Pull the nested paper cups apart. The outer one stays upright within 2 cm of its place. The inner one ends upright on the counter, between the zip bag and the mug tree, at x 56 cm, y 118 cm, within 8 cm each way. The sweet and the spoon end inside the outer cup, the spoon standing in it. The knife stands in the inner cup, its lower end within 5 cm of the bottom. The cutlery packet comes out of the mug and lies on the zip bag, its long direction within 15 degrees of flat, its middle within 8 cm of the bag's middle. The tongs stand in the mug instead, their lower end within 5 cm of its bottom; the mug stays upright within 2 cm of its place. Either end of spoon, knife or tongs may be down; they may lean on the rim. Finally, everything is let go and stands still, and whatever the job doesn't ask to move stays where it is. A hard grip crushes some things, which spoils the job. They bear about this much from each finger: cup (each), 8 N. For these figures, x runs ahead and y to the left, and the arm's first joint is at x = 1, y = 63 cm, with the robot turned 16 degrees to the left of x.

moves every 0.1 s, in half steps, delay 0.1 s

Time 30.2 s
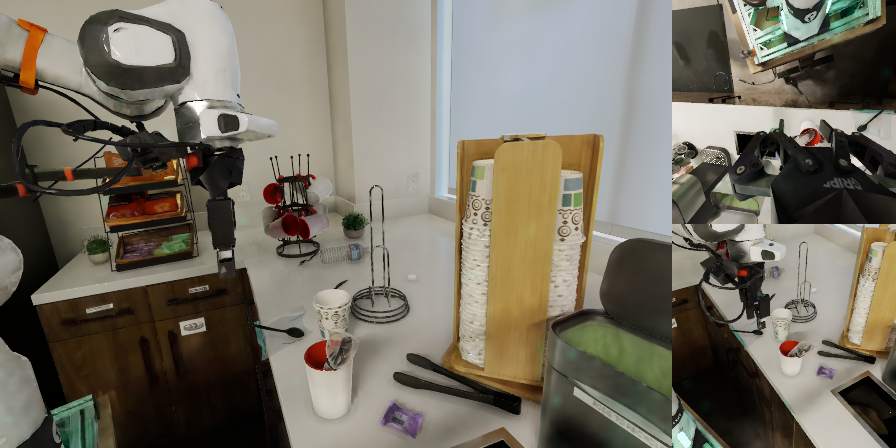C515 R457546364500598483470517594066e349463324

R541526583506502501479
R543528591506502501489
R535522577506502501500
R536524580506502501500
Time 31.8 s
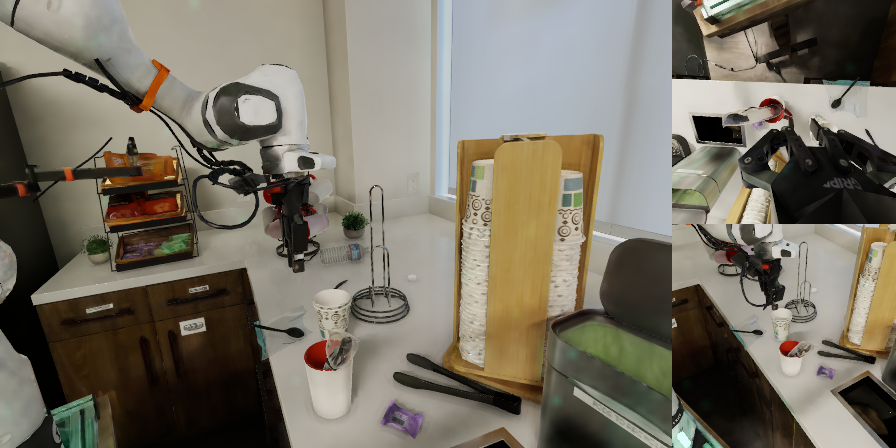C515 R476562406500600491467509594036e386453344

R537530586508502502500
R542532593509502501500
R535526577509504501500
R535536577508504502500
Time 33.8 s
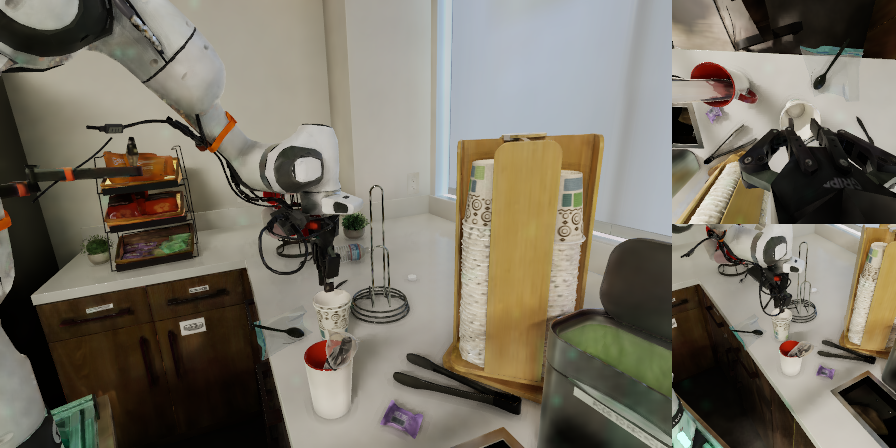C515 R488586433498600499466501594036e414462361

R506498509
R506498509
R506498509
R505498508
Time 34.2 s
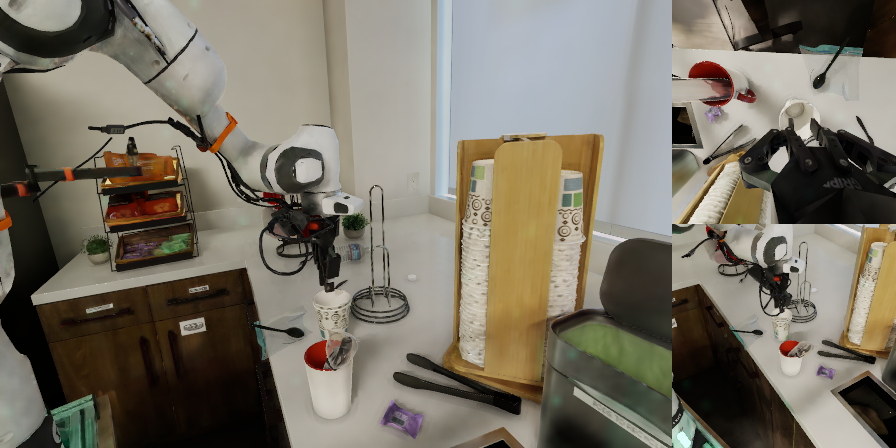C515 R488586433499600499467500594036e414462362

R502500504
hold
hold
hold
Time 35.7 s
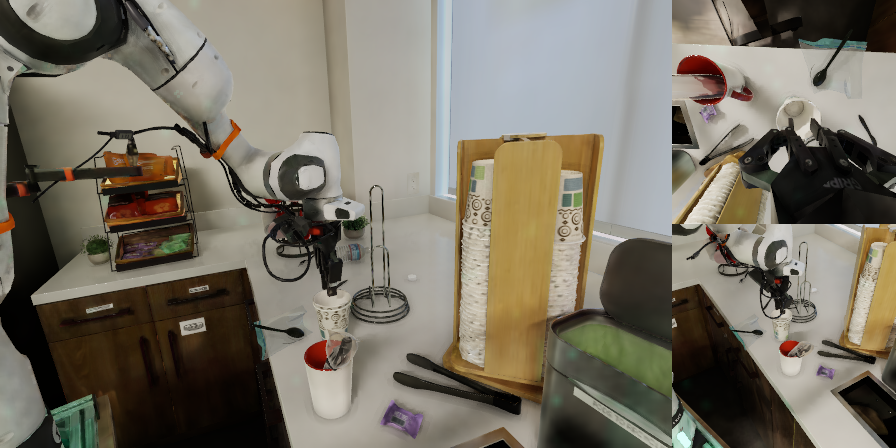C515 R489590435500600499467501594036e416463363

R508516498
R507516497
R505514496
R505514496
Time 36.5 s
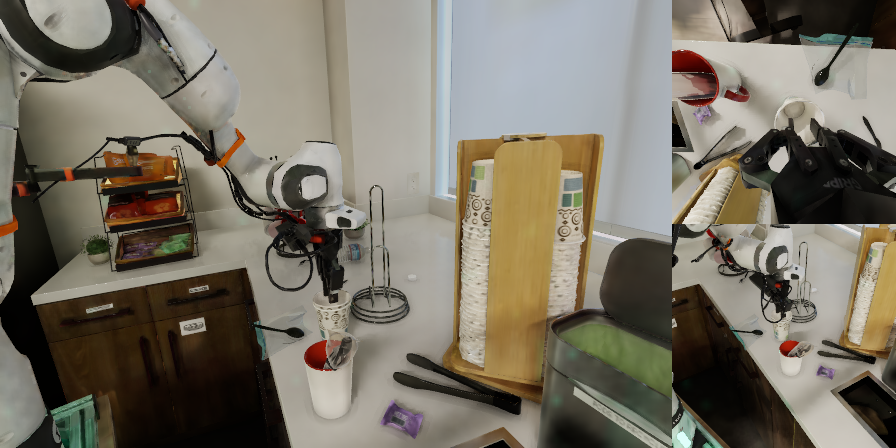C515 R490595436500600499467500594037e419465365

R501516491500500500509
R499514490
R499512490
R499512490
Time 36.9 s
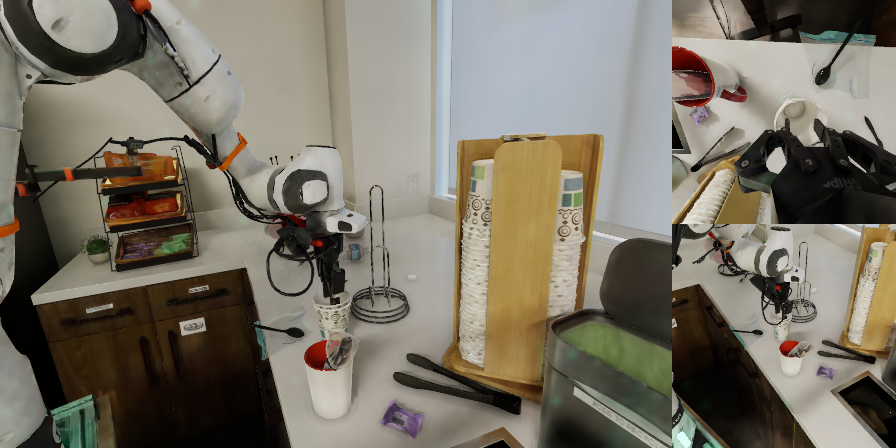C515 R490597436500600500467500594048e420466365

R501512491
R501512491
R499512490
R499512490
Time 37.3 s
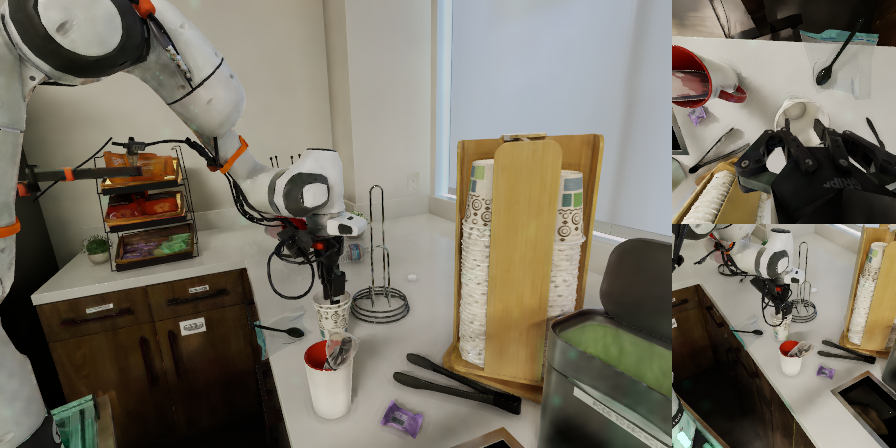C515 R490598436499600500467500594048e421467366

R499512490
R499512490
R499512490
R498514492
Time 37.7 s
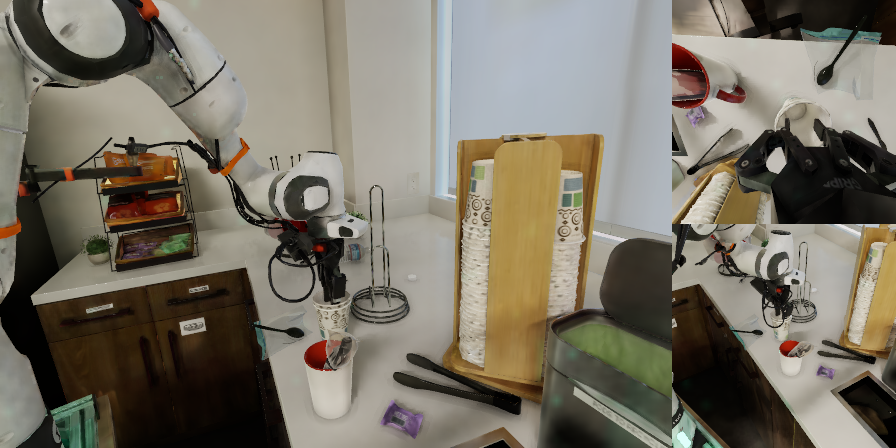C515 R491599436499600500467500594048e421467366

R496516491
R496518491
R496520491
R496522491
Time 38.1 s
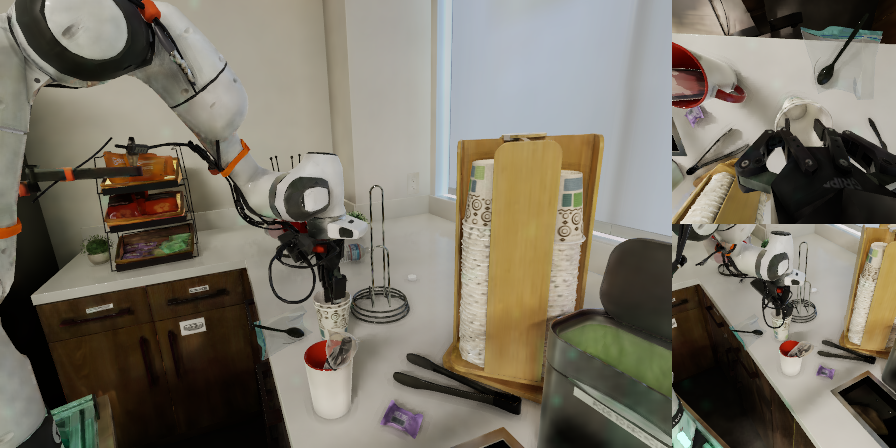C515 R491600436500600500467500594048e422467367

R495524490
R495524490
R495524490
R496522488
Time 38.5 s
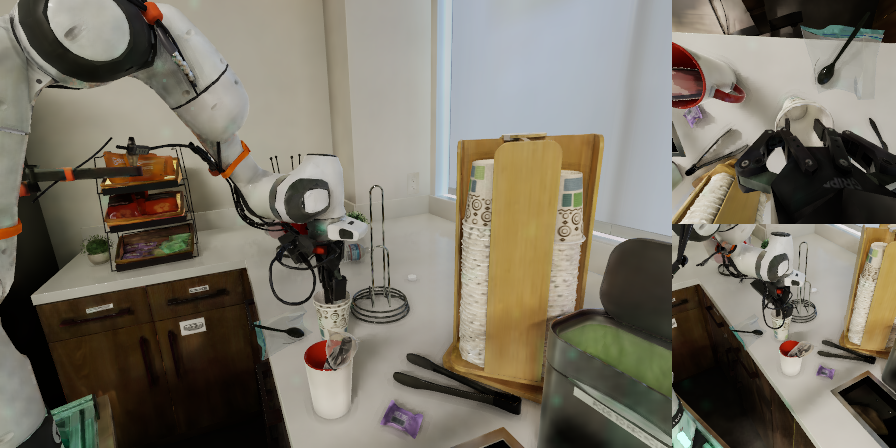C515 R491601436500600500467500594048e422468367

R496520488
R495520490
R495518490
R500500500
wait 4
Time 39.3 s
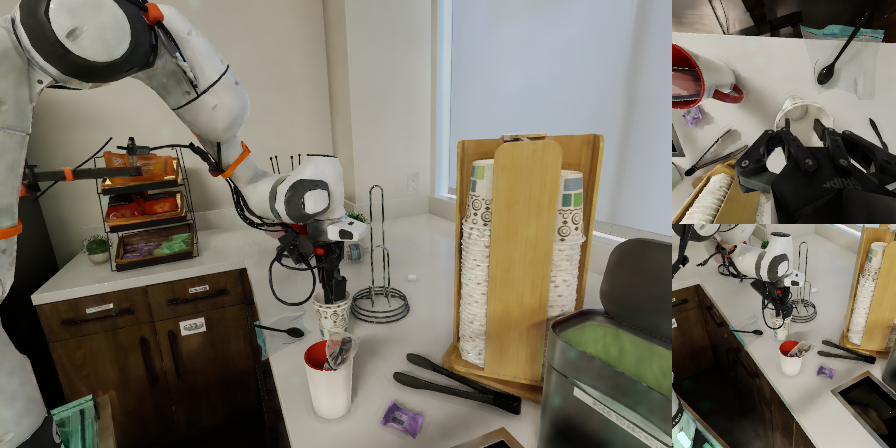C515 R491601436500600500467500594048e422468367

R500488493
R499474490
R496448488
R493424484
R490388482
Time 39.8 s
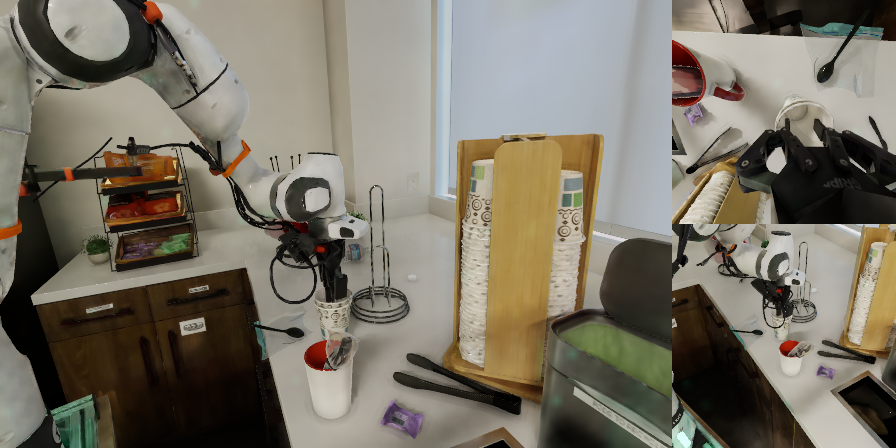C515 R492599436501600500467500594048e421467366

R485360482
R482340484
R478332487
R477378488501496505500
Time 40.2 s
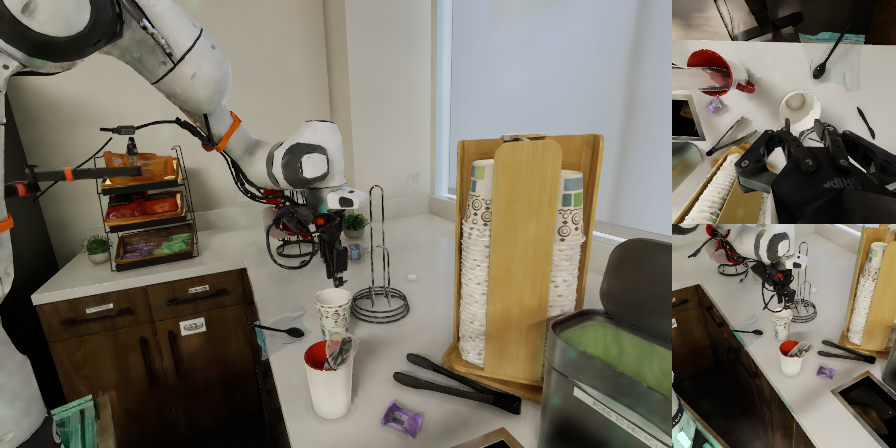C515 R493581436502600499468502595048e414462362

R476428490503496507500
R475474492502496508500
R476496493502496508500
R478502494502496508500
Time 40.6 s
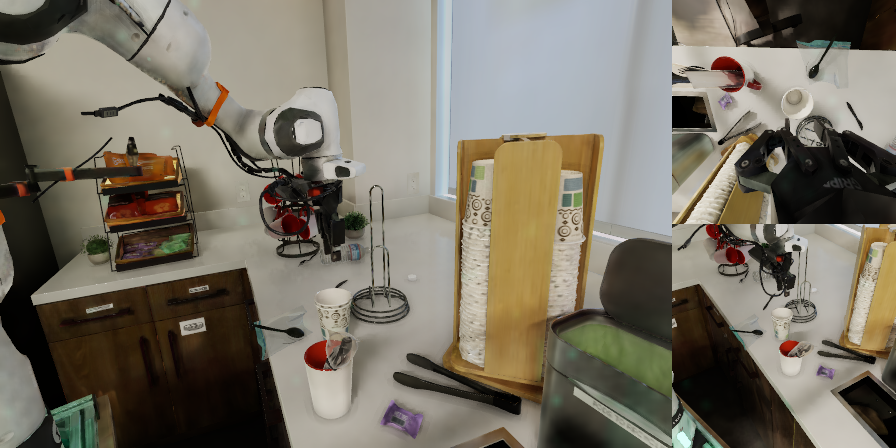C515 R493569435503600499468502595048e409459359

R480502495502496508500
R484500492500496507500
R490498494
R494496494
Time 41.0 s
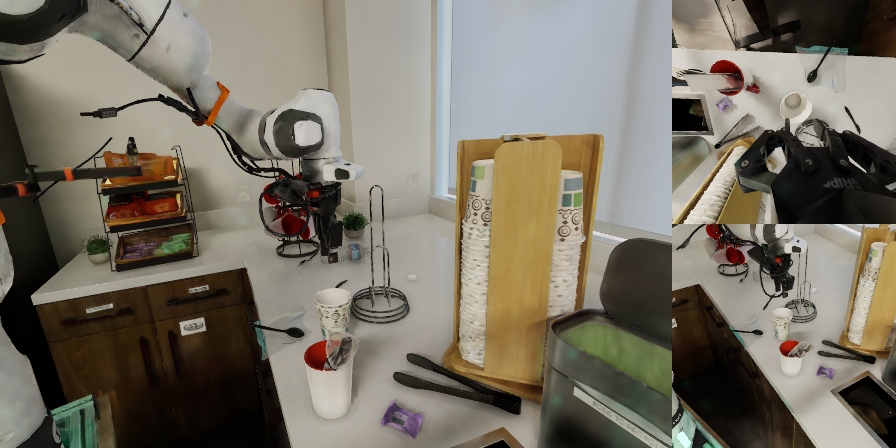C515 R491570435500600500467500594048e409459359

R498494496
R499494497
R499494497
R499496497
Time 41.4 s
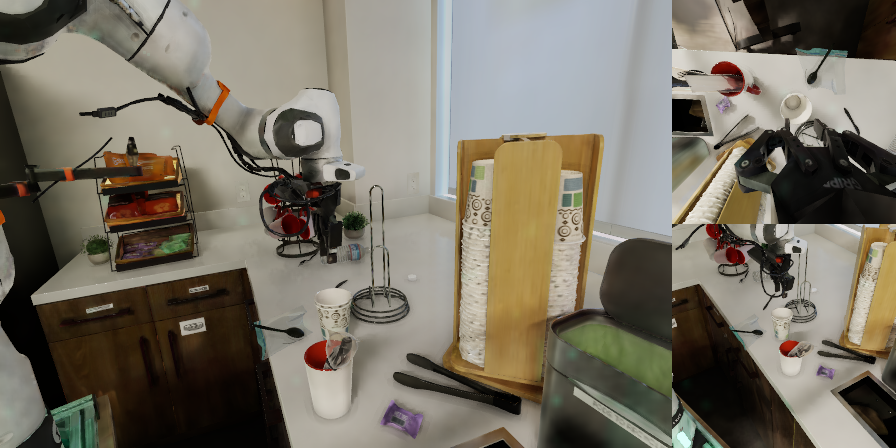C515 R490569435499600500466500594048e409459358

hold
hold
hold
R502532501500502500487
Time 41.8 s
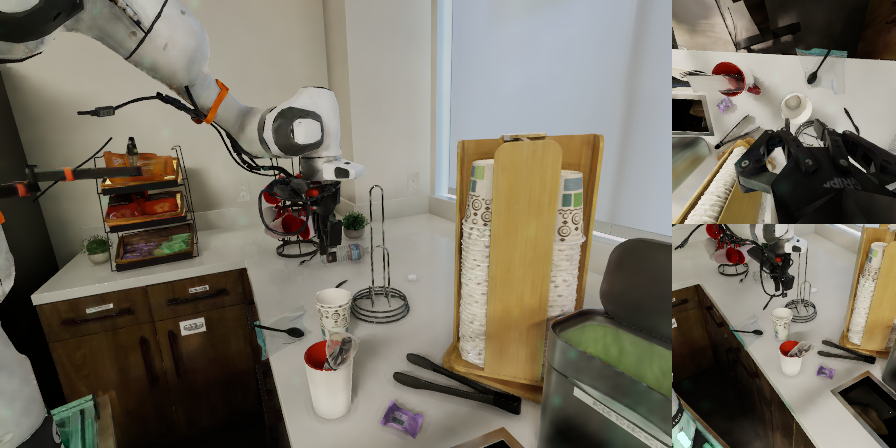C515 R490569434499600500466500594048e408459358

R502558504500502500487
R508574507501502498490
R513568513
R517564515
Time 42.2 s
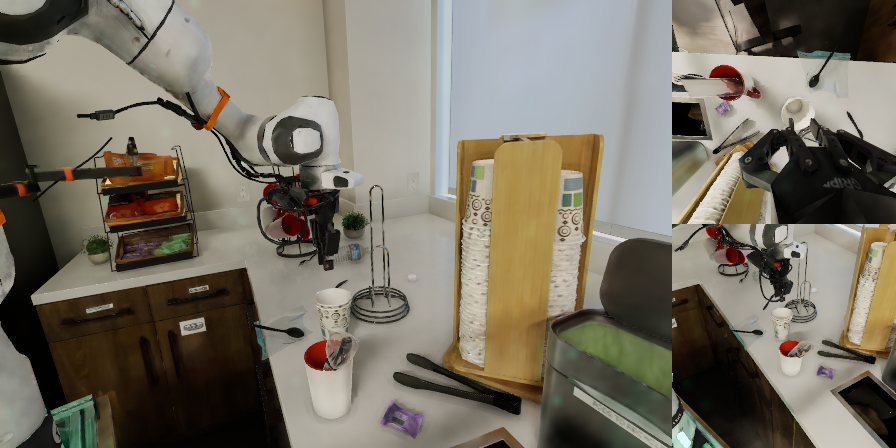C515 R489574433498600499466500594035e409460359

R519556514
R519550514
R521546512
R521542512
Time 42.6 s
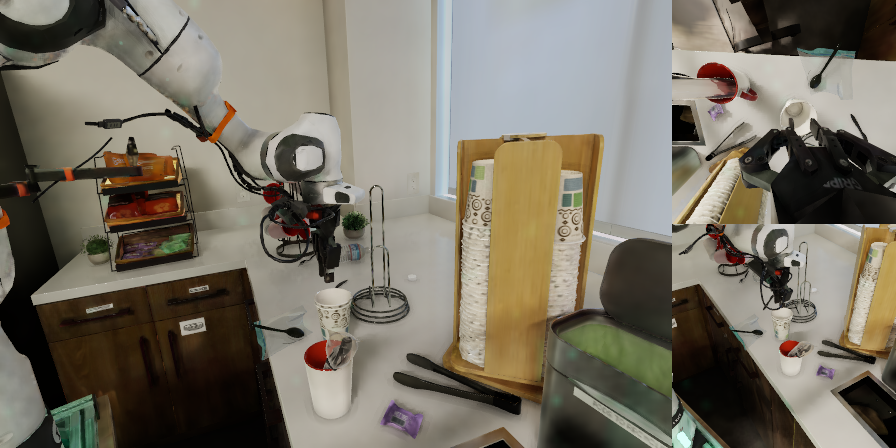C515 R488581434497600500466499594035e412461360

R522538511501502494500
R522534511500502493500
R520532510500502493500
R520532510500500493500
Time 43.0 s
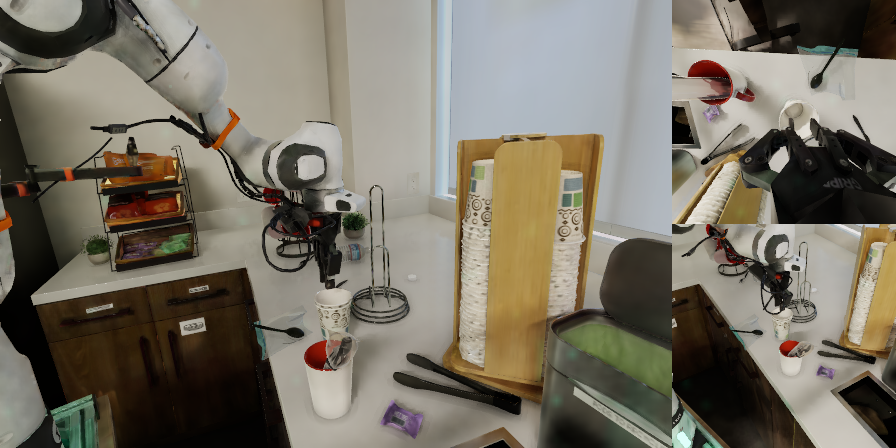C515 R489585434497600500466499594035e414462362

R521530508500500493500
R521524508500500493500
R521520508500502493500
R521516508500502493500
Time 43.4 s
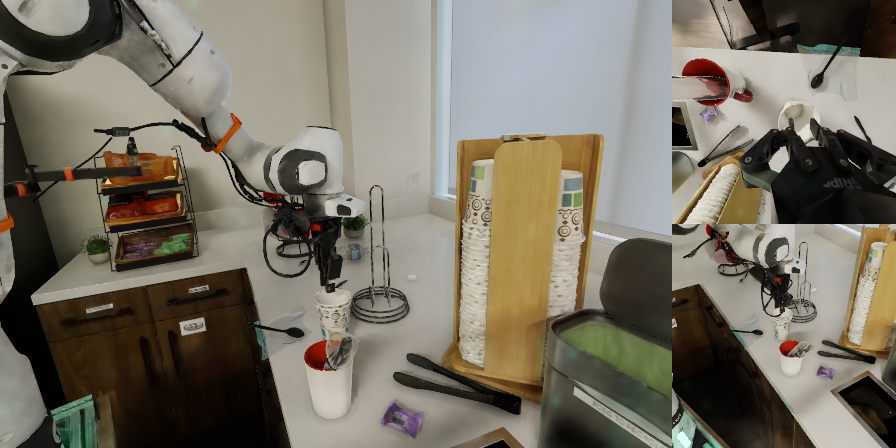C515 R489587434496600500466499594035e415463362

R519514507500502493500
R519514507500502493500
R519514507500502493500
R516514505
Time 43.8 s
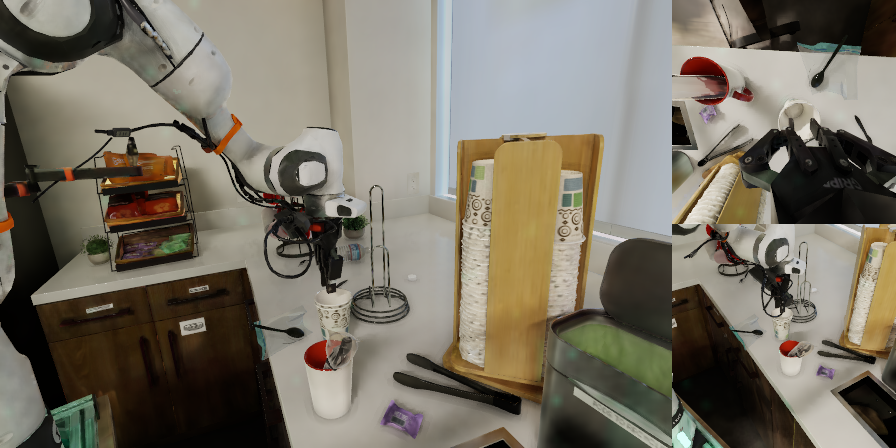C515 R489588435498600500466499594035e416463363

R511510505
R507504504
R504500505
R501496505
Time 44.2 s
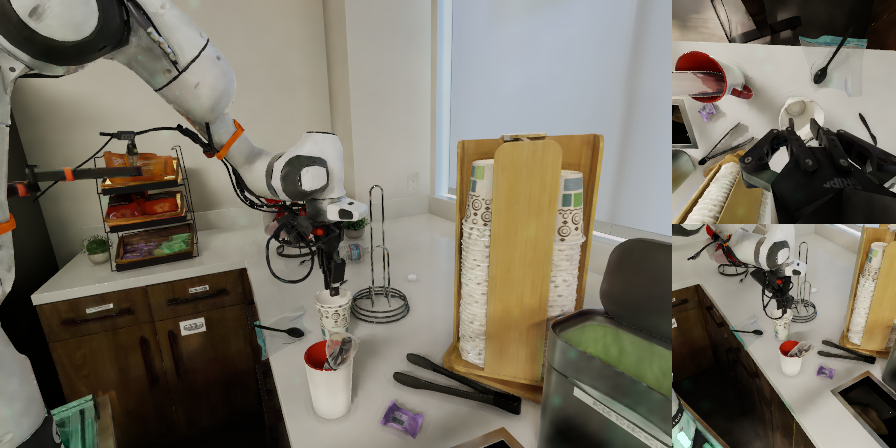C515 R491590435499600500467500594035e417464363

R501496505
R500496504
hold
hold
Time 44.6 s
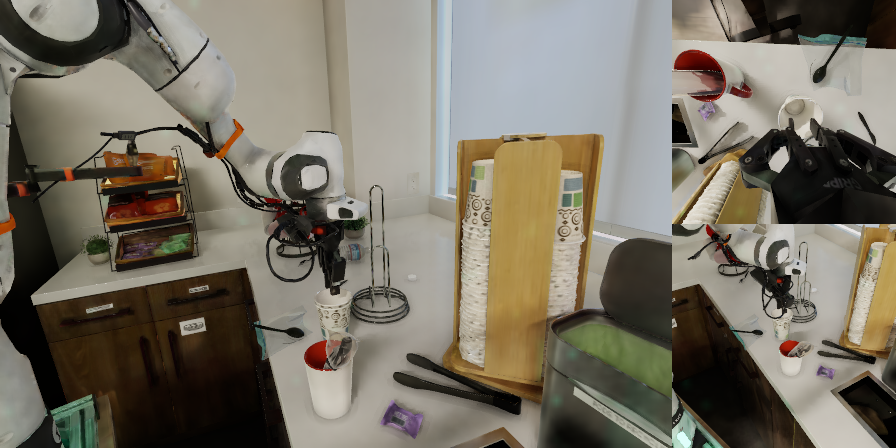C515 R491589436500600501467500594035e417464363

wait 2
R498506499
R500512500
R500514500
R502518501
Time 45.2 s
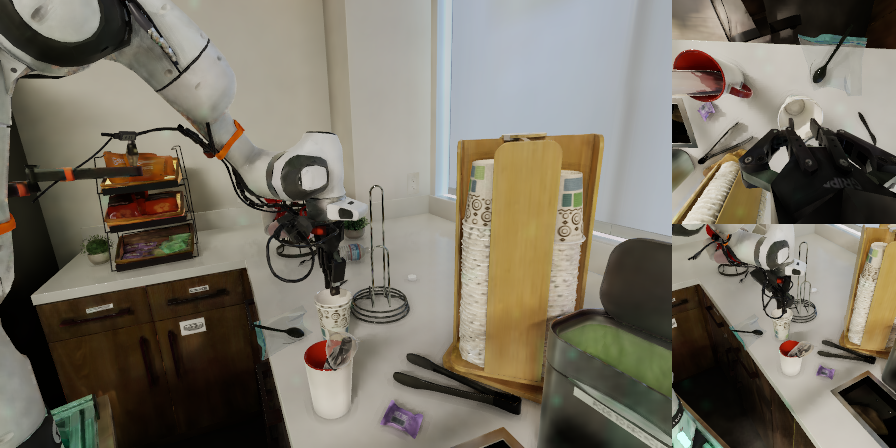C515 R491590435500600500467500594035e417464364

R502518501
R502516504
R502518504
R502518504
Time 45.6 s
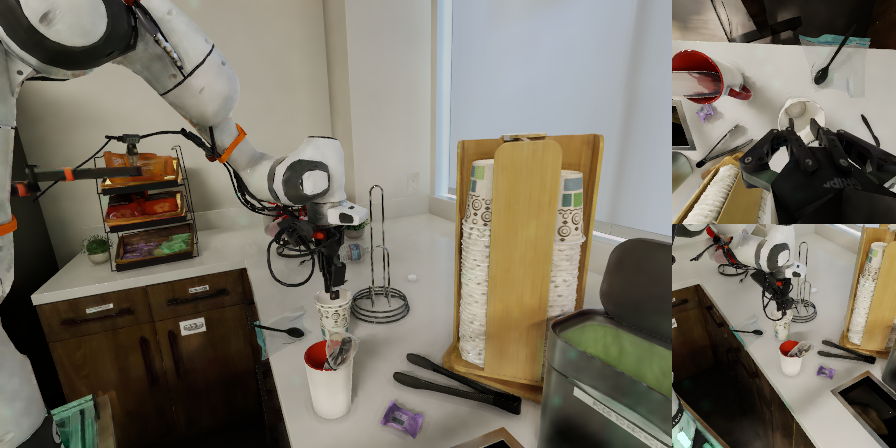C515 R491592435499600499467500594035e418465364

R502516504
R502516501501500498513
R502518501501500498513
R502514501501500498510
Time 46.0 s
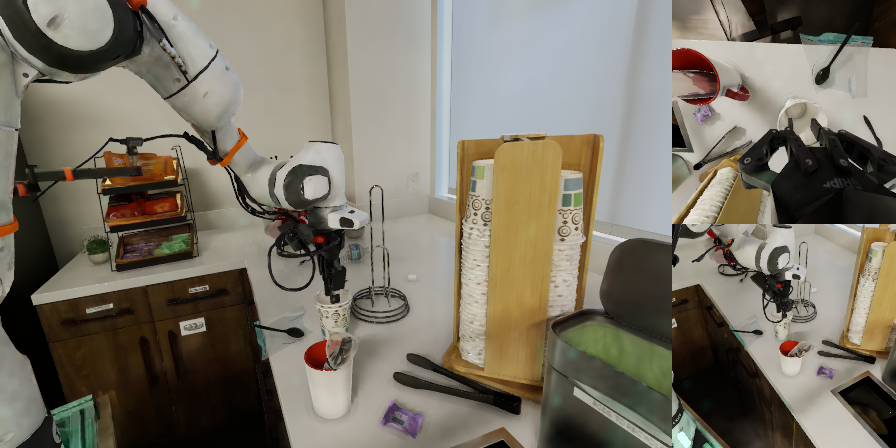C515 R491595435499600499467500594042e419466365

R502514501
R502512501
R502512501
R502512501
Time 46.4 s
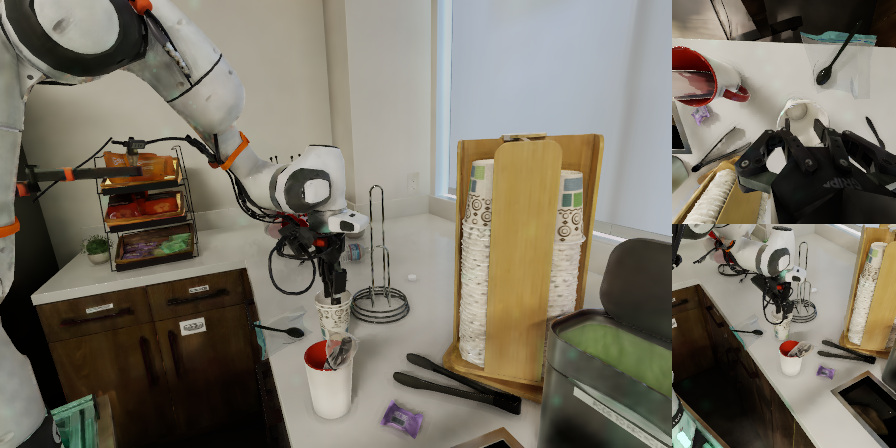C515 R491597435498600499467500594048e420466366

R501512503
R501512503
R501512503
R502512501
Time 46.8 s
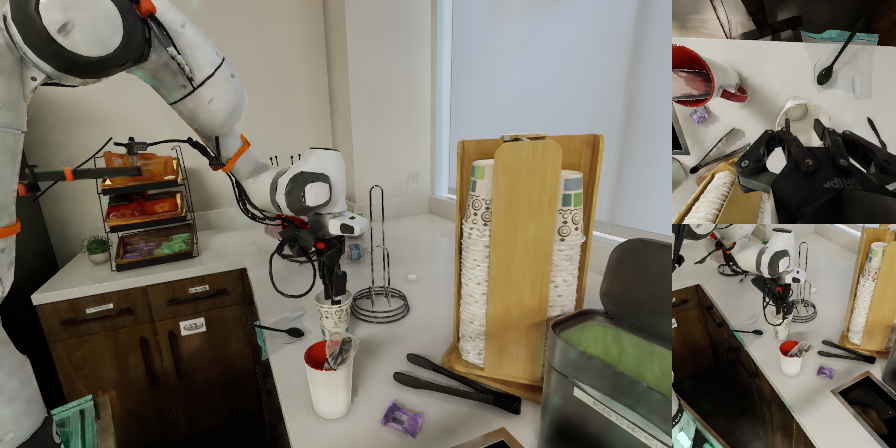C515 R491598435498600499467500594048e421467366

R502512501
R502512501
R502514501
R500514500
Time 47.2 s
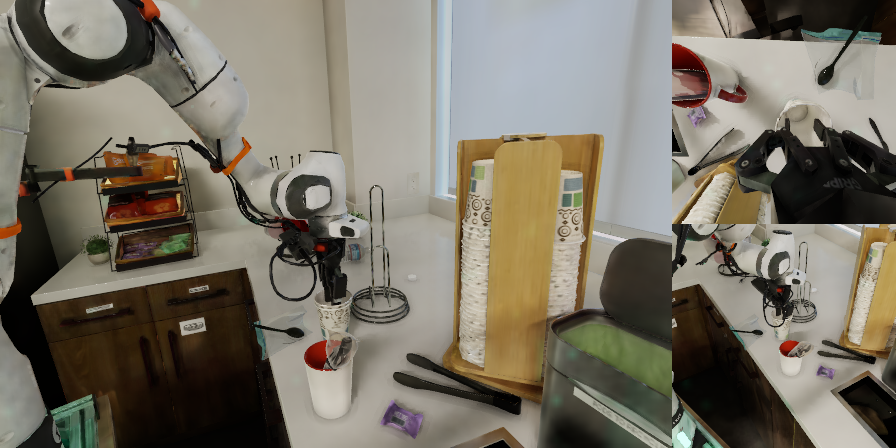C515 R491600435498600499467500594048e422467367

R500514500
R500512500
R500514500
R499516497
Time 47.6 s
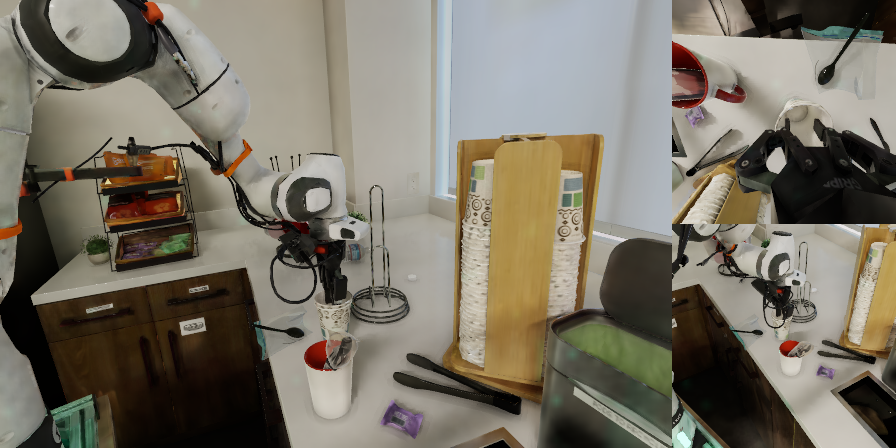C515 R491601436499600499467500594048e422468367

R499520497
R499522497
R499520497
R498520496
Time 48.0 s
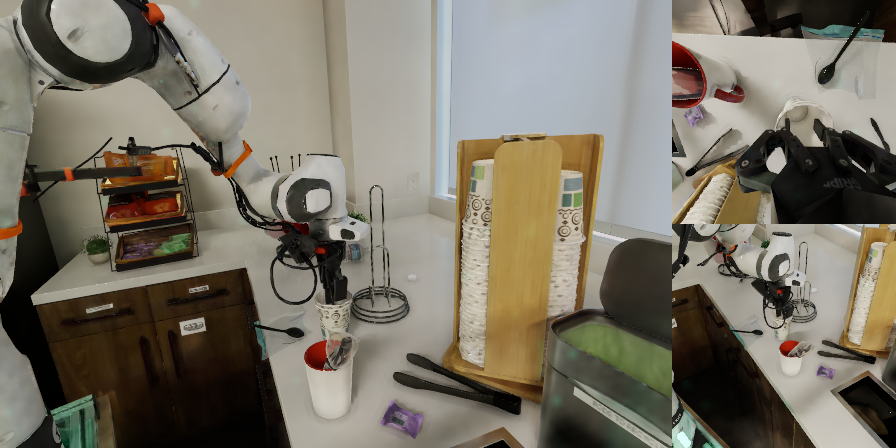C515 R491601436499600499467500594048e422468367

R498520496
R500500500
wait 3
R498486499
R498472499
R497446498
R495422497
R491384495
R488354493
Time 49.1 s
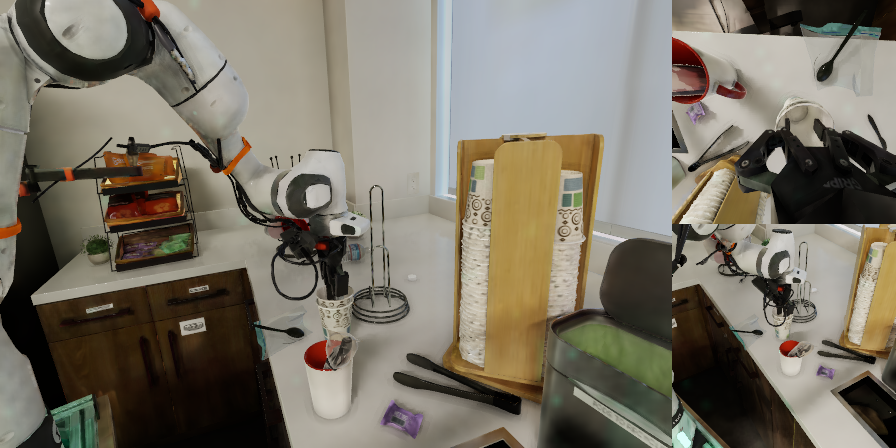C515 R492597436501600500467500594048e420467366

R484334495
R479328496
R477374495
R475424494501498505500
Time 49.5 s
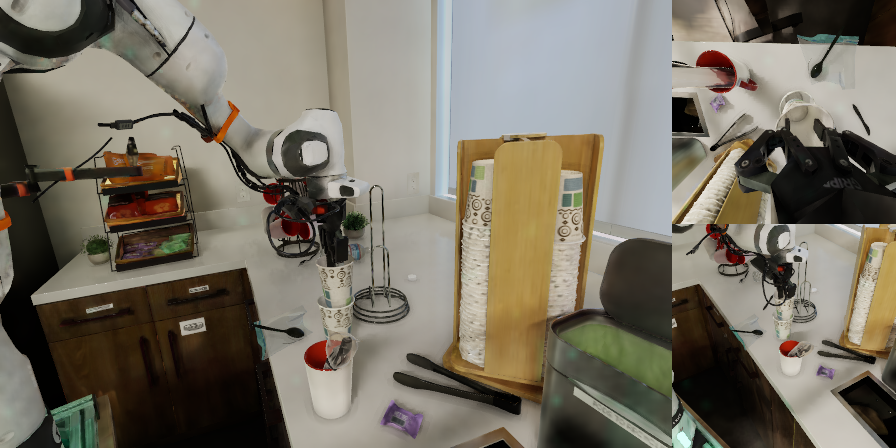C515 R494576436502600499468502595048e413462362

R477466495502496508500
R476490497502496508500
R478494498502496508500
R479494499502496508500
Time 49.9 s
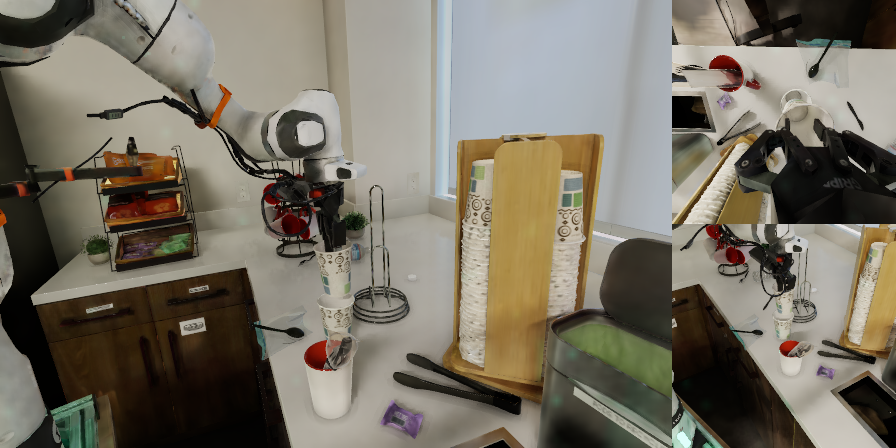C515 R493570436503600499468502595048e410460360

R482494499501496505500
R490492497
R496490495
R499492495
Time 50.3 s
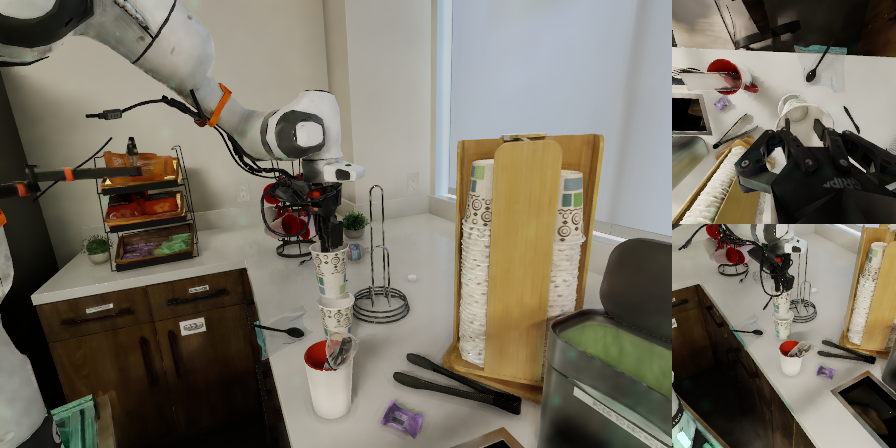C515 R491570436500600500467500594048e410460359

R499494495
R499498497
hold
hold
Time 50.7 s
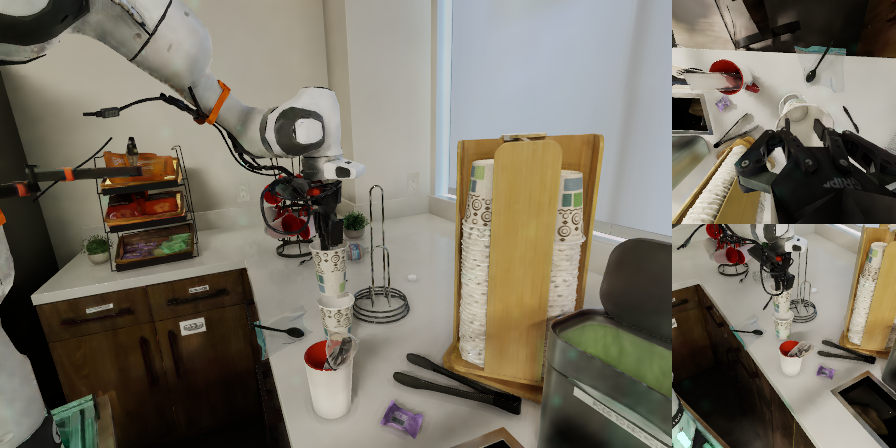C515 R491569436500600500467500594048e409459359

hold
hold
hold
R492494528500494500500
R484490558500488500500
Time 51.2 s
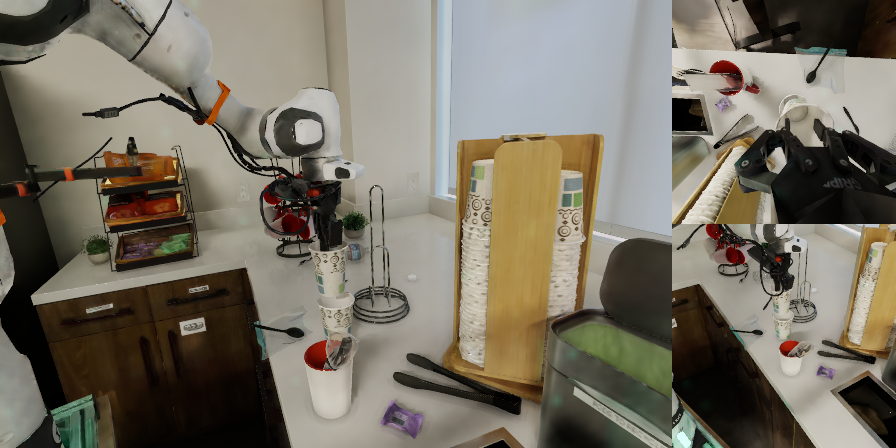C515 R490569436500600500466500594048e409459359

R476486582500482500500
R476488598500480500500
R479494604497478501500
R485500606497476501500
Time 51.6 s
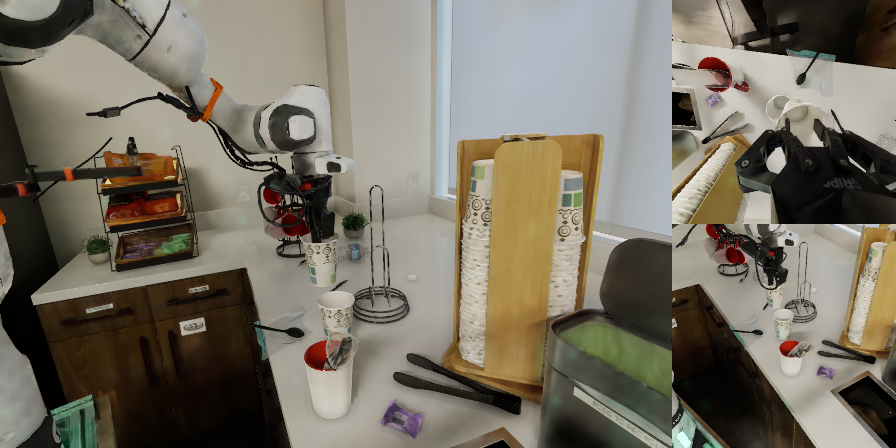C515 R485566445500600501459499591048e409460361

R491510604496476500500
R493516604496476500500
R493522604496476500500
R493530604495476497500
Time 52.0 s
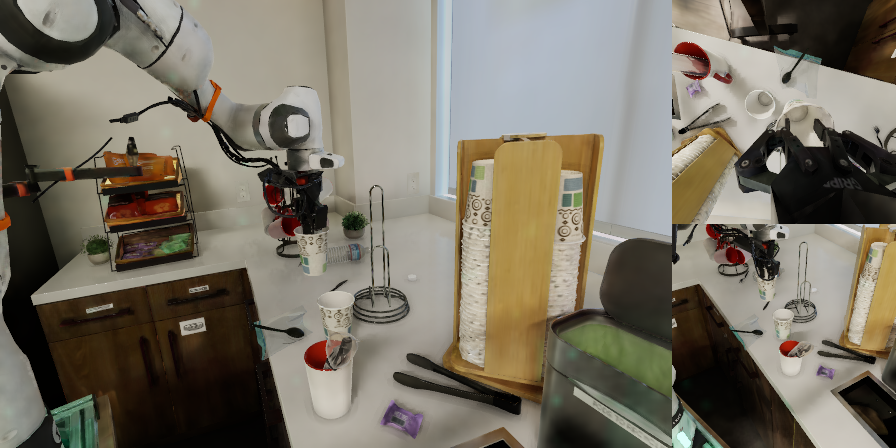C515 R480566459499600502449498586048e412463366

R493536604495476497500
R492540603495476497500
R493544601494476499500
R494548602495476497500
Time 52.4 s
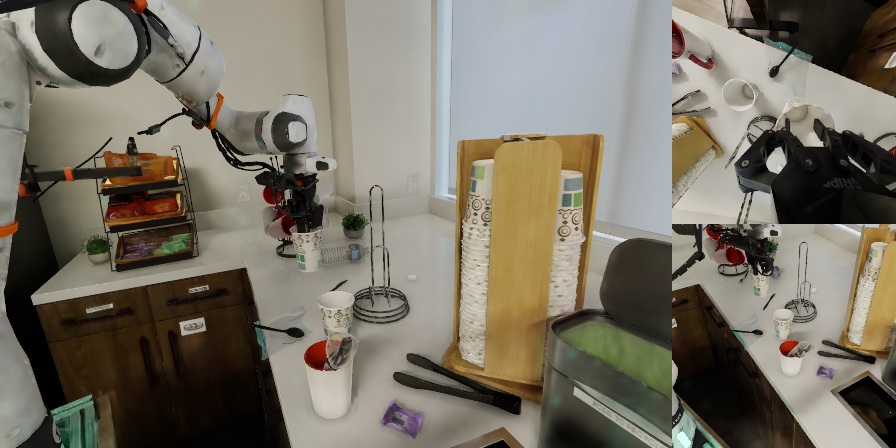C515 R475569473499600502439498580048e416468373

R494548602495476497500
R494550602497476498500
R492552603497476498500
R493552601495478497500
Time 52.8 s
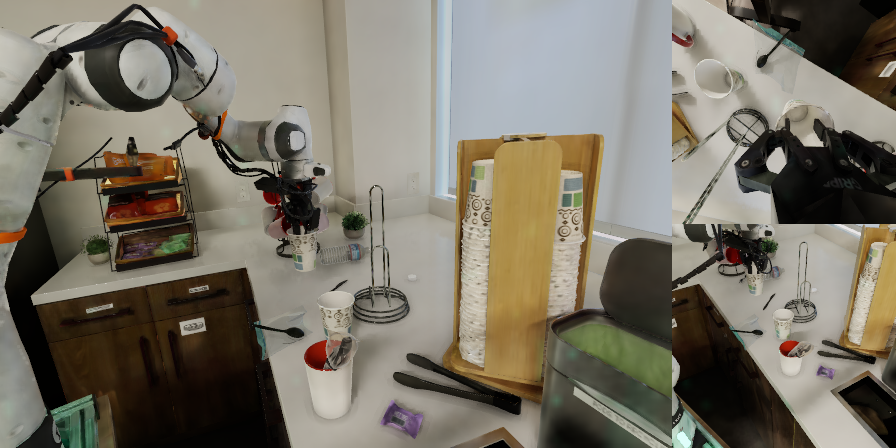C515 R472573484498600502432498573048e419473380

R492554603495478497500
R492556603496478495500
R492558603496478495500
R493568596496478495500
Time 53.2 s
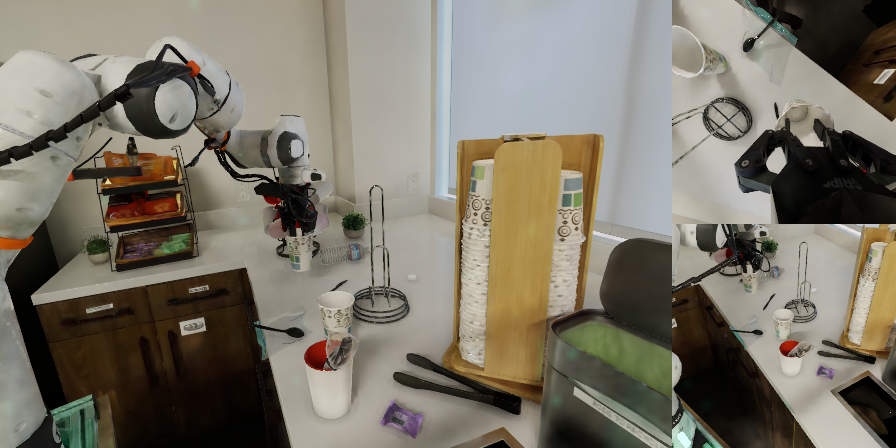C515 R467579499498600502423497564048e422483390

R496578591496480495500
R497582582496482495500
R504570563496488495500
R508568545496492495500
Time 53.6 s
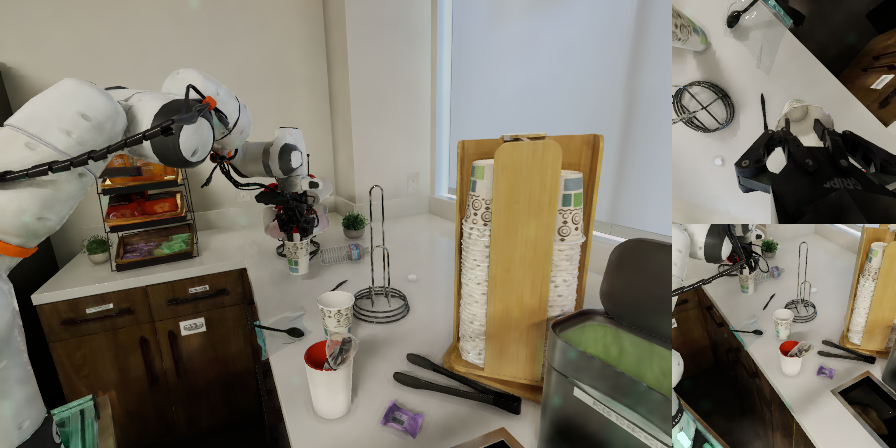C515 R464587510497600501417497556048e423494398

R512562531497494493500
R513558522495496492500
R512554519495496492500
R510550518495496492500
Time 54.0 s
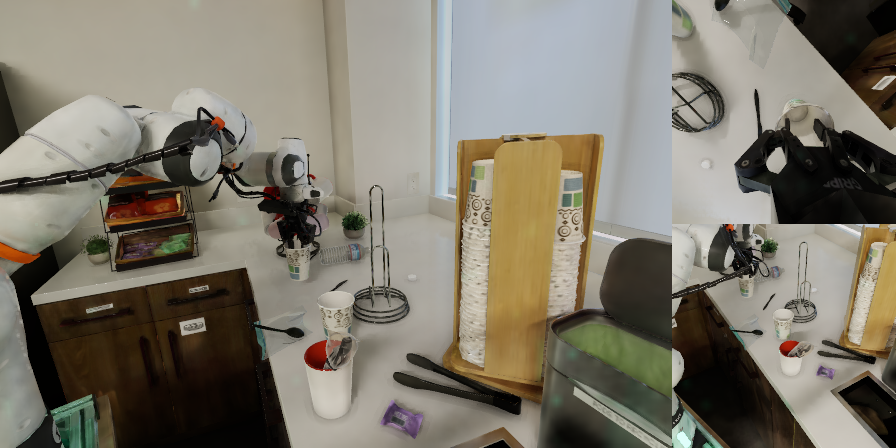C515 R464594513496600501416496554048e424501402

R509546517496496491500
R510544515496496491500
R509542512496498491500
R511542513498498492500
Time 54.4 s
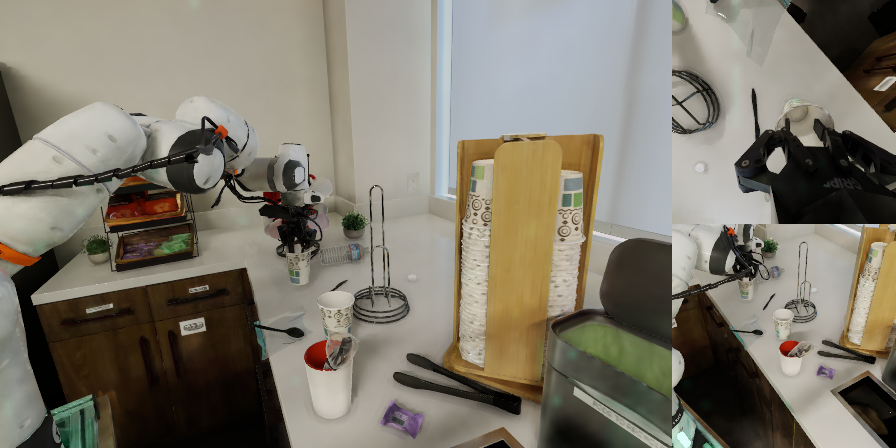C515 R464598514496600501416496554048e425504404

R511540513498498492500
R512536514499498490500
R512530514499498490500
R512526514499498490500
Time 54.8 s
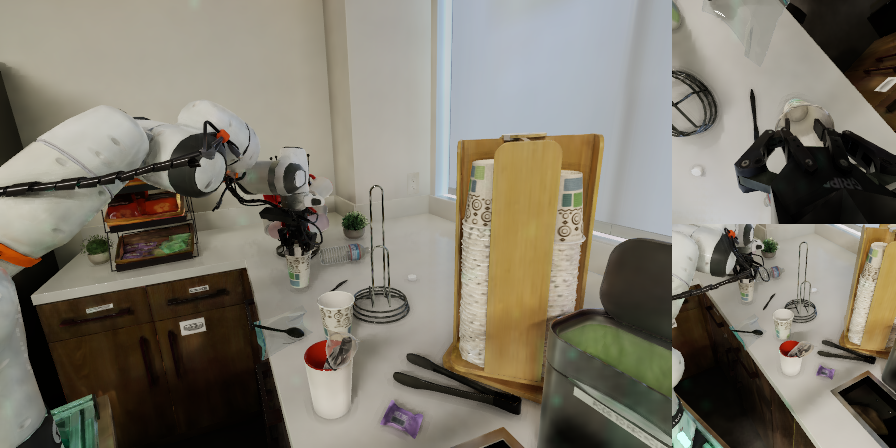C515 R463600514495600500416496554048e425505404

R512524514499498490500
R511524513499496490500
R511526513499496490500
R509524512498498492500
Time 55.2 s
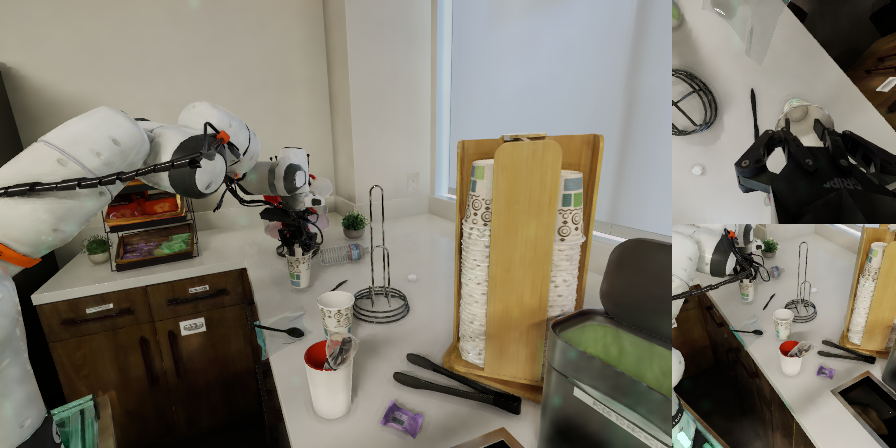C515 R464600514496600500415497553048e424506405

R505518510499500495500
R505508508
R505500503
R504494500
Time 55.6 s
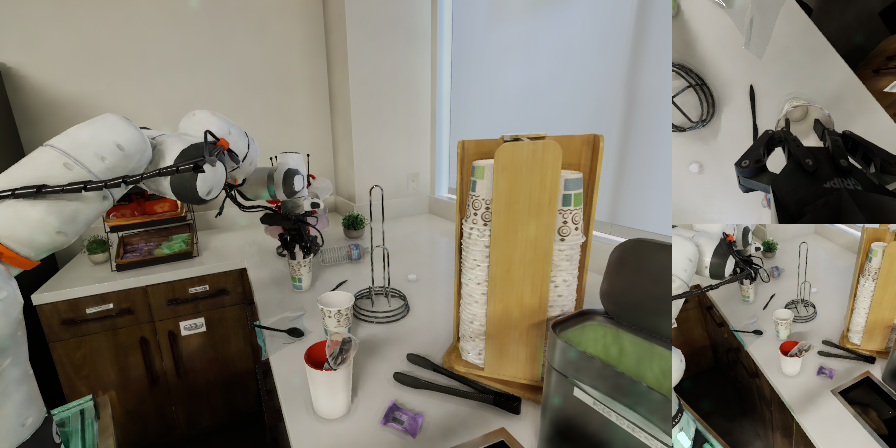C515 R464604516499600499415500552048e423509406

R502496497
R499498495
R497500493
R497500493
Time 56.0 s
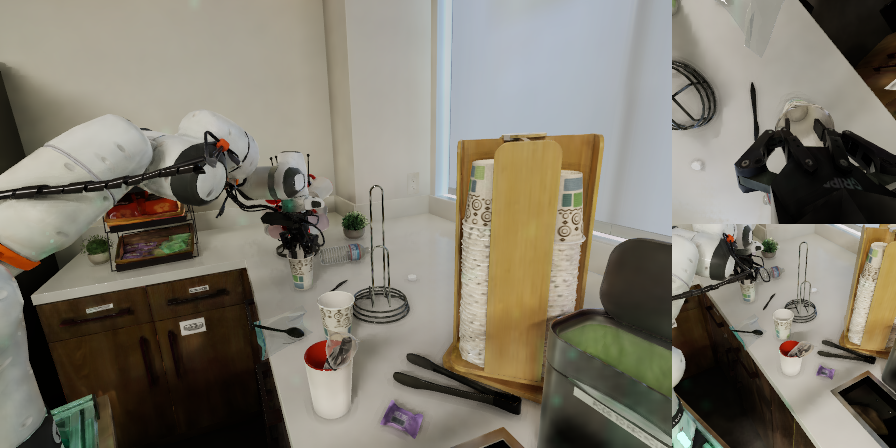C515 R465603517500600500415500552048e423510407

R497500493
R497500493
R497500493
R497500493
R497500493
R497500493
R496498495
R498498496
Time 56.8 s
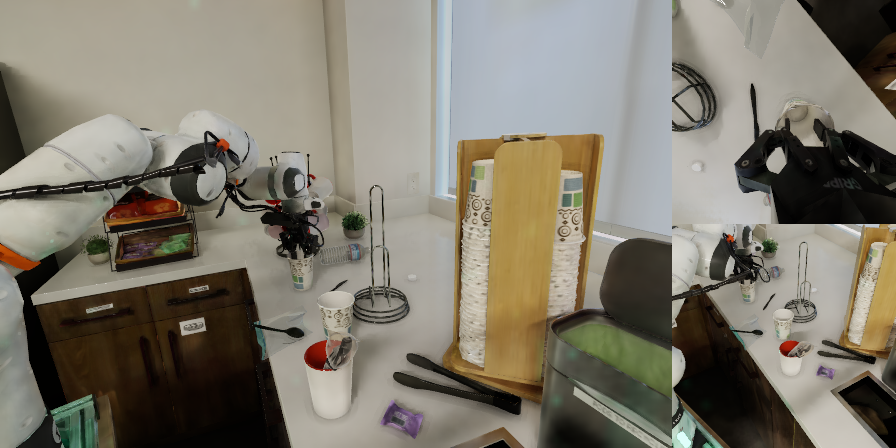C515 R465603516500600499415500553048e423510407

R498496496
R498496499
R498496499500500500484
R498496499500498500484
R498496499500498500487
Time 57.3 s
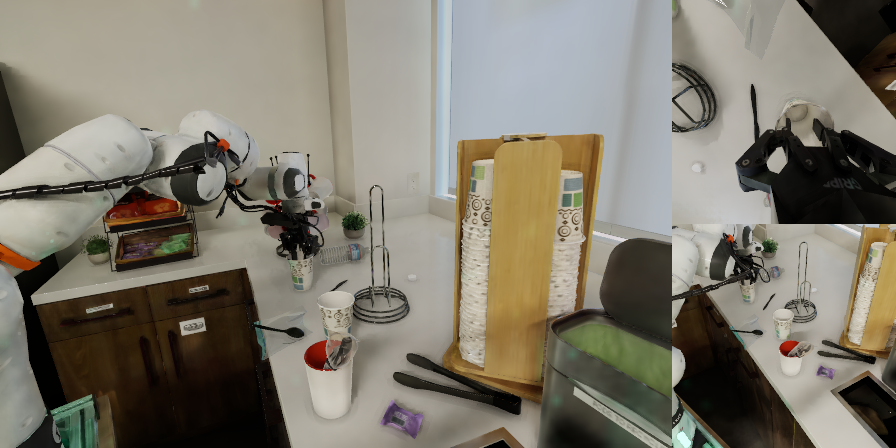C515 R465603516500600499415500553040e424509407

R498496499
hold
R500500500
R500500500
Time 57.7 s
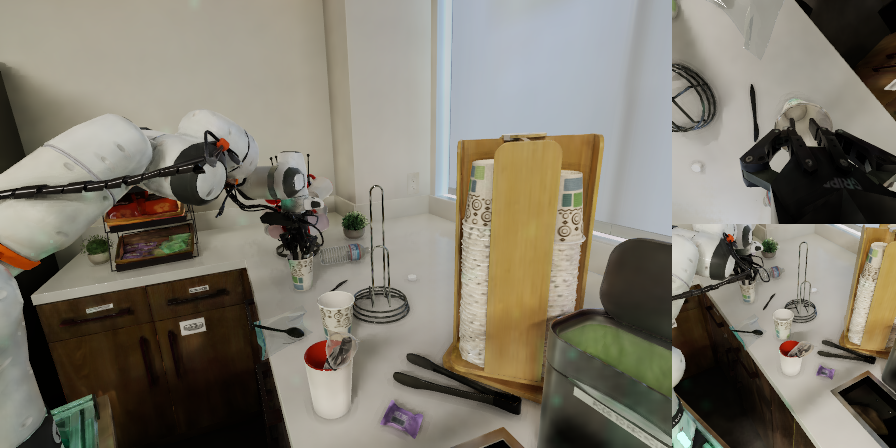C515 R465603516499600499415500553032e423509406

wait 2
R500458500
R500414500
R514396485508500495507
R528394470514500492507
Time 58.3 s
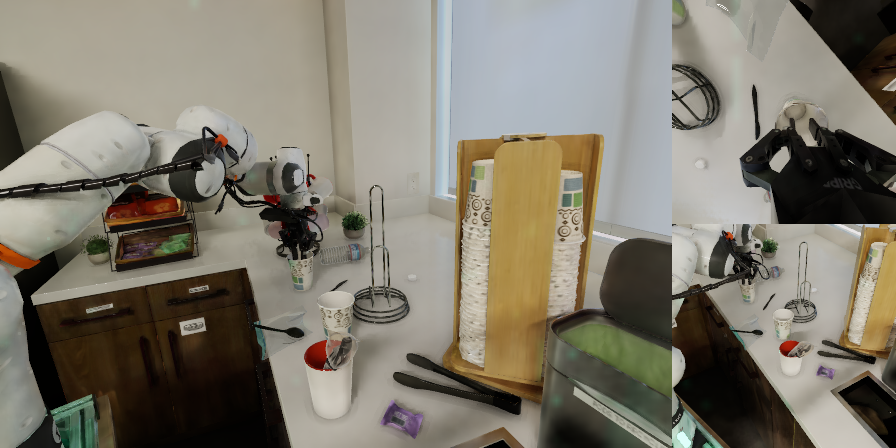C515 R465598516500600499415500553033e423506405

R542432446522502487500
R552470429528500484500
R549498422528500484500
R546518416530500481500
